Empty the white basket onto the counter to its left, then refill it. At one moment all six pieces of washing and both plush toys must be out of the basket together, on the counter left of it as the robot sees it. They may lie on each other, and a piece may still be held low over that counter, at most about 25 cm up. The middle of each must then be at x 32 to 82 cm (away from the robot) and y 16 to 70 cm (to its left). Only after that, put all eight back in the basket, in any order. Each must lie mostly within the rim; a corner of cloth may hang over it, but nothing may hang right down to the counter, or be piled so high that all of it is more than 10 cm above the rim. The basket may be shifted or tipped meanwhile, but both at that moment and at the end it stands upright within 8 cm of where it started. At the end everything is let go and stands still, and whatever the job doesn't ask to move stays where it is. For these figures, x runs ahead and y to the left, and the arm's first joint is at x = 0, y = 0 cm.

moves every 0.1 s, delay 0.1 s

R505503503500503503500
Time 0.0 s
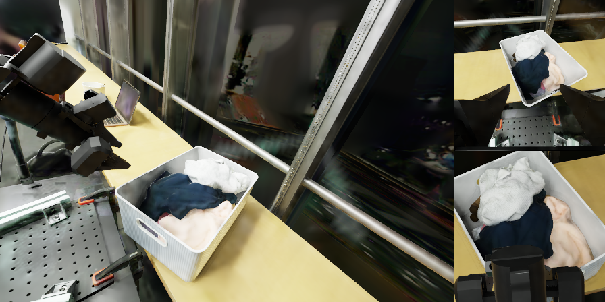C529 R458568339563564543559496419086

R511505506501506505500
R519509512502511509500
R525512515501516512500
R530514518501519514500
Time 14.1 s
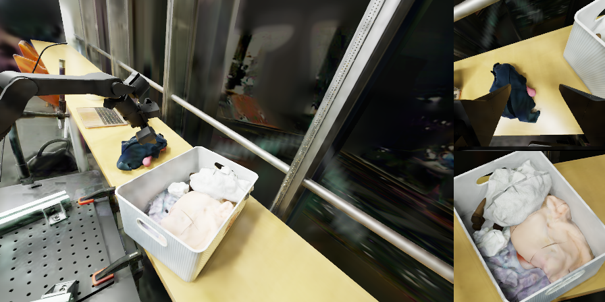C529 R453593411540578548559518421084

R553486463497500493500
R553487463497500493500
R554492463497501494500
R554495463497501494500
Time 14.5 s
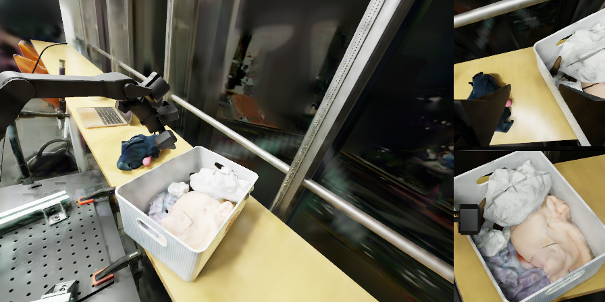C529 R474587396547576545560510420084

R554495462497501493500
R554497462497501493500
R551497466497501493500
R547497469497500494500
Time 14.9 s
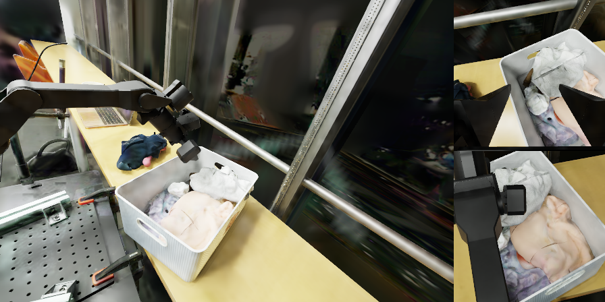C529 R496585380554573541559502419084

R533498477498500496500
R524499483499500497500
R511500493
R504500498
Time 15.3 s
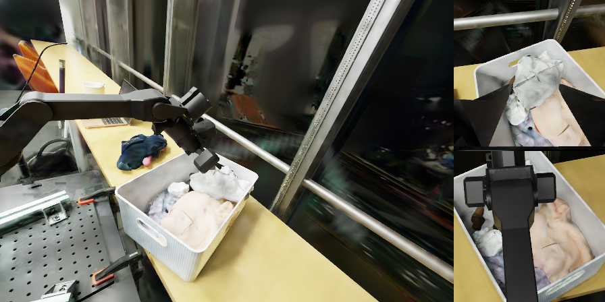C529 R507585373558571540559498419084

hold
hold
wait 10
R508506503498497497500
R516513505496494493500
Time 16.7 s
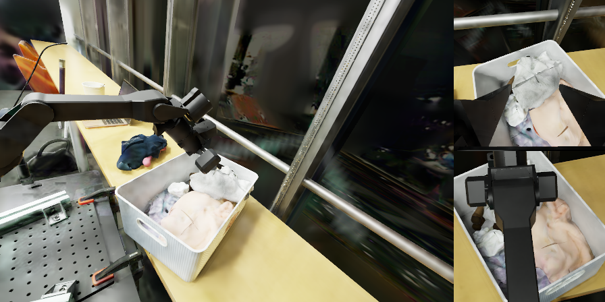C529 R507585374558571541560497420084

R522522507494491491500
R525528508493490491500
R518528507495493495500
R512525505497496498500
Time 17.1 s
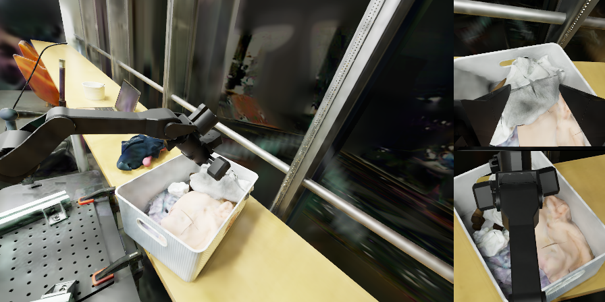C529 R517595376560568542569483429084

R506523504498499501500
R505526503498500502500
R503524503498500503500
R502523503498499503500
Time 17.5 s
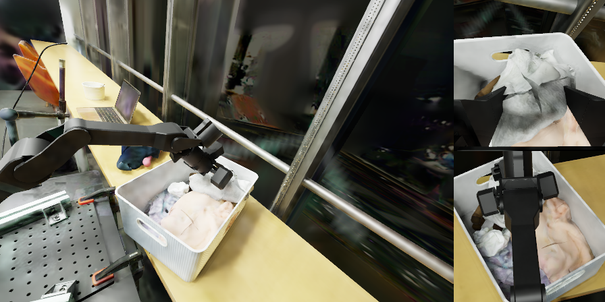C529 R519604378558570542570483430084

R501513501499500501460
R500506500499500500460
R499504500499500501460
R500501500499500500460
